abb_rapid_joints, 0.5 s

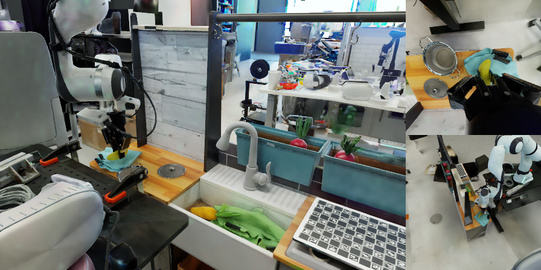R joints 5 53 14 -110 -32 158 43, 527 214 43, -3 -1 -100, 0 100 -1, 24. Camera 18 -554 497, 73 56 -40, 61 -80 0
MoveAbsJ [5.1,53.1,13.8,-109.6,-31.5,157.9,43.5], vmax, fine, tool0;
g_MoveTo 24.4;

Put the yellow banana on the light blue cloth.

MoveAbsJ [6.4,55.4,12.1,-108.3,-33.2,161.1,43.6], vmax, fine, tool0;
g_MoveTo 0.0;
